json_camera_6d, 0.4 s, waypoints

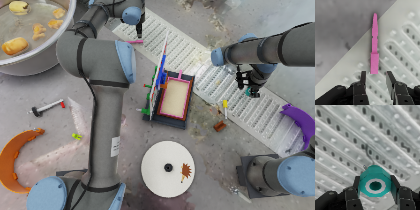R 500 -73 1015, 22 33 92, 0 -94 34, 45. L -105 -415 1105, -4 34 94, -8 -94 34, 31. Camera 973, 3 -34 -94
{"right": {"position": [0.500, -0.073, 1.015], "rotation": [-0.975, 0.078, 0.209, -0.003, -0.942, 0.336], "gripper": 0.045}, "left": {"position": [-0.105, -0.415, 1.105], "rotation": [-0.996, 0.066, -0.064, -0.084, -0.938, 0.335], "gripper": 0.031}}

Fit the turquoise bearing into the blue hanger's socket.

{"right": {"position": [0.403, -0.088, 1.011], "rotation": [-0.998, -0.017, -0.060, 0.013, -0.997, 0.076], "gripper": 0.004}, "left": {"position": [-0.105, -0.415, 1.105], "rotation": [-0.996, 0.067, -0.064, -0.085, -0.938, 0.335], "gripper": 0.030}}
